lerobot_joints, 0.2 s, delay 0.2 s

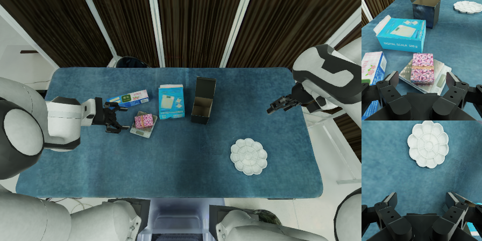R joints 0 -2 -19 -131 13 118 87, 452 -362 228, -9 26 -96, -36 89 28, 85. L joints 22 12 3 -145 -67 121 110, 424 275 99, 24 -75 -61, -96 -28 -2, 82. Camera 115 0 870, 38 3 -92, 7 -100 0
{"right_j1.pos": -0.4, "right_j2.pos": -2.2, "right_j3.pos": -18.6, "right_j4.pos": -130.9, "right_j5.pos": 13.4, "right_j6.pos": 117.9, "right_j7.pos": 86.5, "right_grip.pos": 100, "left_j1.pos": 22.0, "left_j2.pos": 12.5, "left_j3.pos": 3.1, "left_j4.pos": -144.6, "left_j5.pos": -67.3, "left_j6.pos": 121.1, "left_j7.pos": 109.8, "left_grip.pos": 97}

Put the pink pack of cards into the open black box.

{"right_j1.pos": -0.4, "right_j2.pos": -5.1, "right_j3.pos": -18.4, "right_j4.pos": -133.3, "right_j5.pos": 10.5, "right_j6.pos": 119.2, "right_j7.pos": 89.9, "right_grip.pos": 100, "left_j1.pos": 23.3, "left_j2.pos": 17.3, "left_j3.pos": 3.4, "left_j4.pos": -141.9, "left_j5.pos": -67.8, "left_j6.pos": 118.9, "left_j7.pos": 111.9, "left_grip.pos": 97}
